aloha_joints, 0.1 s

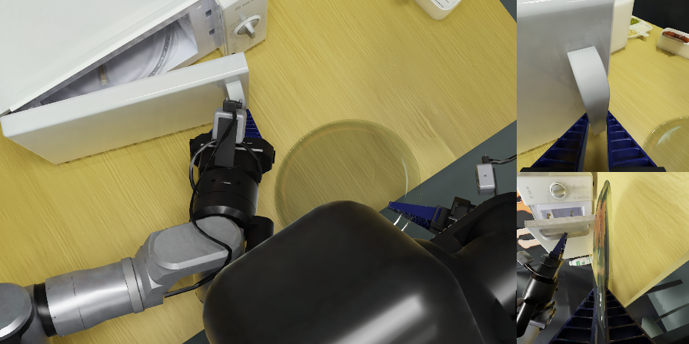R joints 38 -65 43 -95 -26 -61 -3, 108 -248 88, 82 52 -24, -23 -9 -97, 9. L joints -66 30 -90 -117 -7 67 4, 362 -119 139, 67 -55 -50, -64 -77 0, 23. Camera 131 0 1116, 14 -9 -99, -56 -83 0
[-1.155, 0.529, -1.566, -2.036, -0.117, 1.166, 0.063, 0.22, 0.657, -1.128, 0.750, -1.657, -0.453, -1.062, -0.048, 0.09]

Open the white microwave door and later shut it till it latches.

[-1.150, 0.574, -1.587, -2.086, -0.136, 1.137, 0.068, 0.00, 0.603, -1.246, 0.764, -1.703, -0.417, -1.062, 0.062, 0.00]
